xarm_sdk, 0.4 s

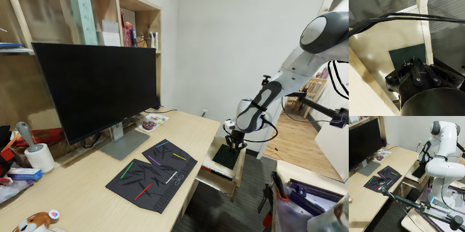R 338 -407 -52, -1 2 -100, -98 21 2, 20. Camera 277 390 526, 49 -75 -45, -82 -57 6
arm.set_servo_cartesian([337.8, -406.9, -51.7, 179.1, 0.9, -102.2])
arm.set_gripper_position(196)

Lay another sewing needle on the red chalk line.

arm.set_servo_cartesian([340.6, -412.8, -59.1, 179.7, -0.1, -102.1])
arm.set_gripper_position(181)
